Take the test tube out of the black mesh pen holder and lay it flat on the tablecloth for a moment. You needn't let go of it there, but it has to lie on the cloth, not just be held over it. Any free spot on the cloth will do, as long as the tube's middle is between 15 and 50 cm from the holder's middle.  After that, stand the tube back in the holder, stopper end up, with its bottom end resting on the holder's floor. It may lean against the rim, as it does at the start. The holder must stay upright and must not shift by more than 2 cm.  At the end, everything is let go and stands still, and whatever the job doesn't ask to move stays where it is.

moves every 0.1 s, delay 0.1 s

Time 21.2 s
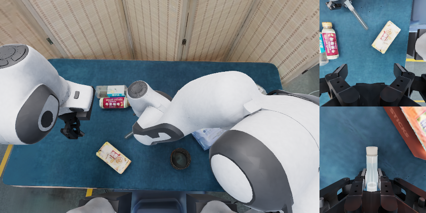C568 R485713318505600501559498419019e544569262 L435645295500600496497496400085e431557180

R495516510502503502490
R495514509502503502490
R495512509502503502490
R496511508502502502490
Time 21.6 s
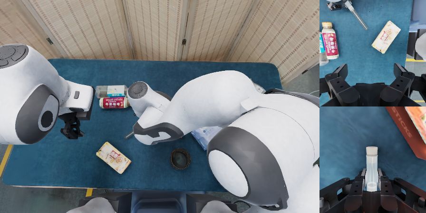C568 R484714318505600501559498419019e543570263 L435645295500600496497496400085e431557180

R496511509502502502490
R497510507501502502490
R498508505
R499506502
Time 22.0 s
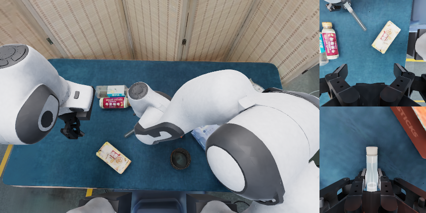C568 R484715320503600502558500418019e543571264 L435645295500600496497496400085e431557180

R500504501
R500504501
R500504501
R500504501
R500504501
R500504501
R500504501
R500504501
R500504501
R500504501
R500504501
R500504501
R500504501
R500504501
R500504501
R500504501
R500504501
R500504501
R500504501
R500498501
R500491501
R500474501
R500456501
R503437498
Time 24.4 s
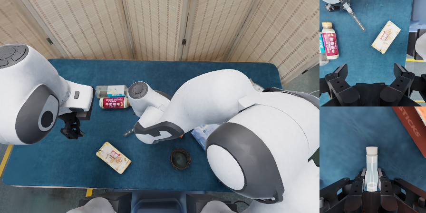C568 R482713321502600503556502417019e544569263 L435645295500600496497496400085e431557180

R510423494500499497490
R522423485502499492490
R532428475503499488490
R542444465504500484490
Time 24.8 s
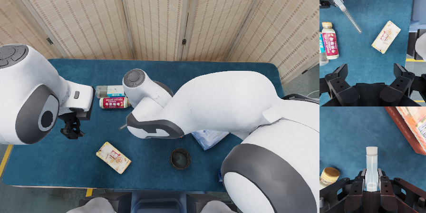C568 R482696323503600505555503417019e546563254 L435645295500600496497496400085e431557180

R549457458505501482490
R549469458505501482490
R551473458505502482490
R552474459507503481490
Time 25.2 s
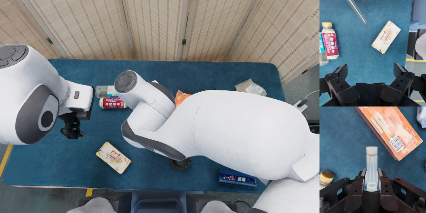C568 R490685316517598510555499417019e545555239 L435645295500600496497496400085e431557180

R550474463507503481490
R550473463509502480490
R551472463509502479490
R550473464509502480490
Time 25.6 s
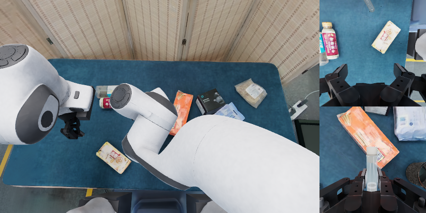C568 R502679307533593515553495415019e544552224 L435645295500600496497496400085e431557180

R551473463509502479490
R553472463510502479490
R551473465509502480490
R552473465510503479490
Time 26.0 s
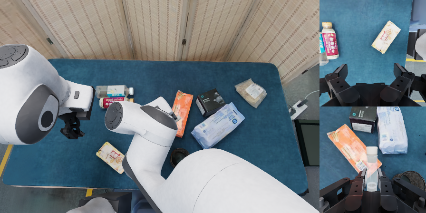C568 R512673299548585521551492414019e544551210 L435645295500600496497496400085e431557180

R553472465510503479490
R551473466510503480490
R553475465510503479490
R555476464510503478490
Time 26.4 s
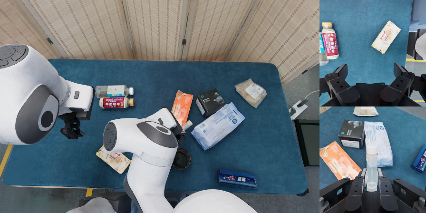C568 R522667292562574526547491412019e544552198 L435645295500600496497496400085e431557180

R548480469509502481490
R543493473508502483490
R538503476507502485490
R532506481505502488490
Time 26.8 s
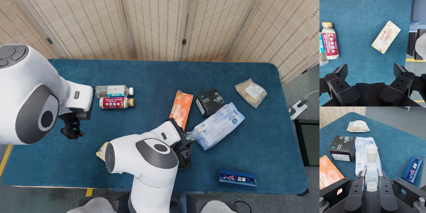C568 R530664285572563530545491411019e544553190 L435645295500600496497496400085e431557180

R526511485503502491490
R521513490501502493490
R518515493501502494490
R516517494500503495490
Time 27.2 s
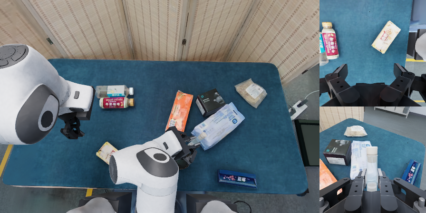C568 R533667282574559532545492411019e543553190 L435645295500600496497496400085e431557180

R515517495499503496490
R514514495499502497490
R512512496499502497490
R512511496500502497490
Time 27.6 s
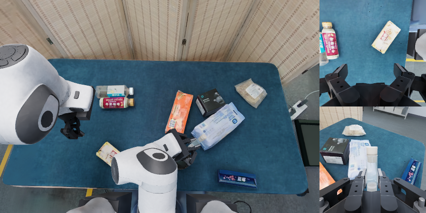C568 R533671282575558532544491411019e542553194 L435645295500600496497496400085e431557180

R511511497500502497490
R511511497499502497490
R511508497499501498490
R511505497
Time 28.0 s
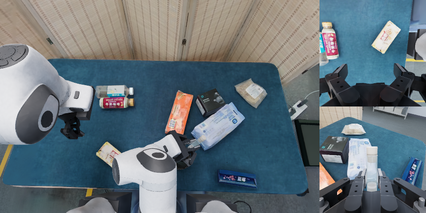C568 R534675281575558532544491411019e541552198 L435645295500600496497496400085e431557180

R511502498e499500502
R512500498500502497490e499500501
R512501497500502497490
R511501496499502497490
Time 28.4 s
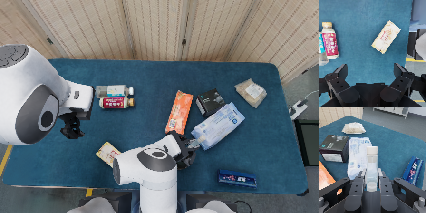C568 R533675282575558532544491411019e541552199 L435645295500600496497496400085e431557180

R511500497499502497490
R510499497500501497490
R508498498
R505498499
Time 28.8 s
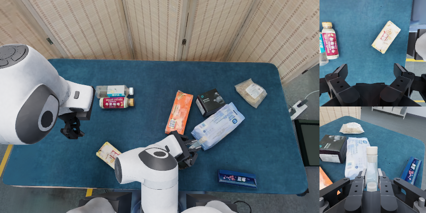C568 R535676281576557530543490410019e541552199 L435645295500600496497496400085e431557180

R502497500
R500497500
R499498500
R499498501
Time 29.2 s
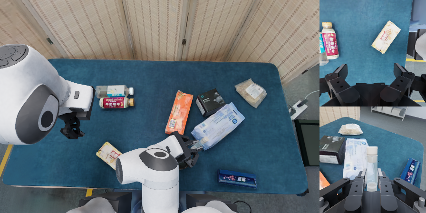C568 R536676280577556530543489410019e541552199 L435645295500600496497496400085e431557180

R500498501
R500498501
R500498501
hold
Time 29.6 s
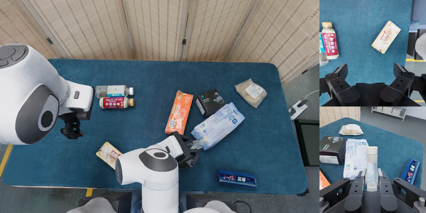C568 R536675281577556531543490410019e541552199 L435645295500600496497496400085e431557180

hold
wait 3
R498507498
R497513497
R495520496
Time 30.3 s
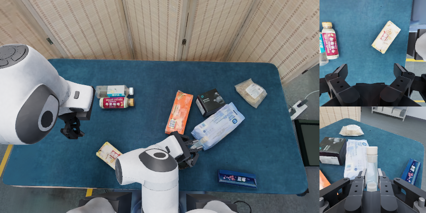C568 R536675281577555531543491410019e540552200 L435645295500600496497496400085e431557180

R493526495
R492528494
R491528494497502501490
R491524495497502502490
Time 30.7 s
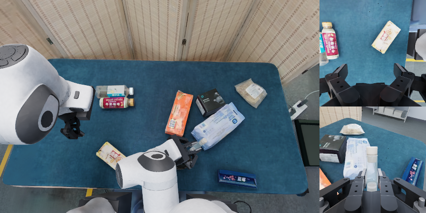C568 R536680280577554533544491411019e539552205 L435645295500600496497496400085e431557180

R490520497498502502490
R491516498498502501490
R492512498
R493510499
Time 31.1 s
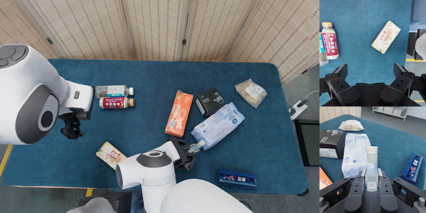C568 R534684279577555532544490411019e540551214 L435645295500600496497496400085e431557180

R494508499
R495506499499501501540
R495505500499501501540
R495504500499501501540
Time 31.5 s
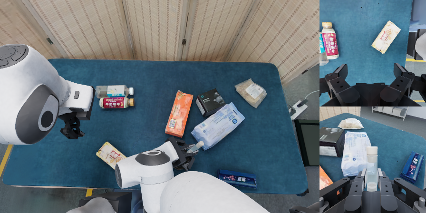C568 R534685279577555531544490411028e540552218 L435645295500600496497496400085e431557180

R495503499499501501540
R490496496499501501540
R486487494499501500540
R474471488500501500531
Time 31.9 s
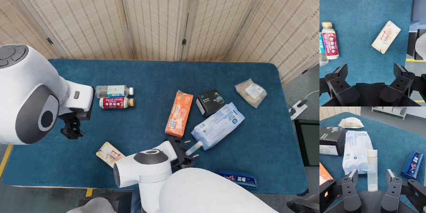C568 R532685279577556531543490410058e540552219 L435645295500600496497496400085e431557180

R464457483499501500523
R464453483500499500515
R468455485501498500506
R481468489
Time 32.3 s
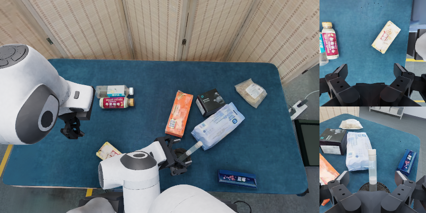C568 R523677276578556529541490409085e539551212 L435645295500600496497496400085e431557180

R493481492
R500491494
R502496494
R502498494
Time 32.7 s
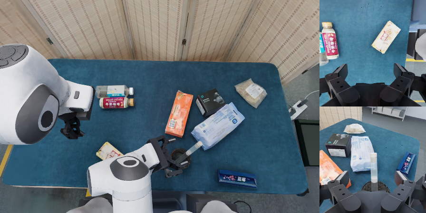C568 R519671275577555532543492410085e539552204 L435645295500600496497496400085e431557180

R502498494
R502497495
R502497497
R502498499
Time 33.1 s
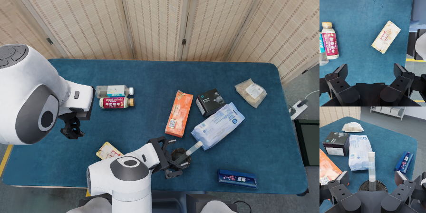C568 R519671273577556530542490410085e539552203 L435645295500600496497496400085e431557180

hold
hold
R500502500
R499503500
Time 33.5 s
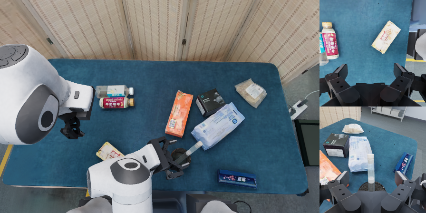C568 R520670273578555530542490410085e540552200 L435645295500600496497496400085e431557180

R498503500
R498503501
R498503501
R498502500
R499502500
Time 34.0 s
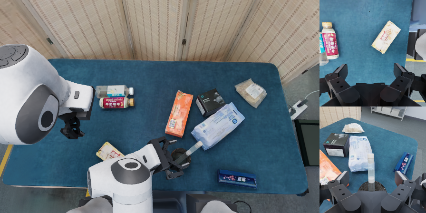C568 R520670273577556530543490410085e540552200 L435645295500600496497496400085e431557180

hold
hold
hold
hold
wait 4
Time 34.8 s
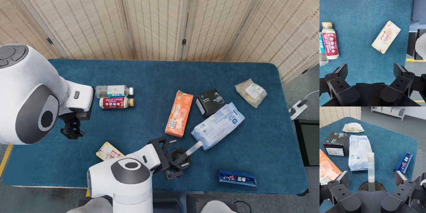C568 R519670273577556530543490410085e540552201 L435645295500600496497496400085e431557180

hold
hold
hold
hold
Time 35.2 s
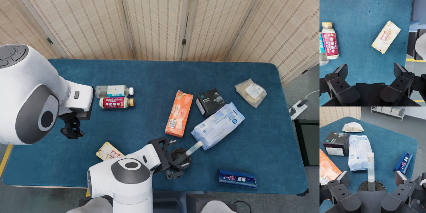C568 R519670273577556530543490410085e540552201 L435645295500600496497496400085e431557180

done
